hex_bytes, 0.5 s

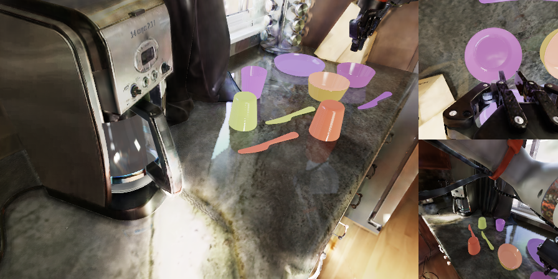R 475 298 892, -1 100 0, -83 -1 -56, 22. Camera 424, 1 60 80, 100 -1 0

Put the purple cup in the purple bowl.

754AB08007F47B6805000
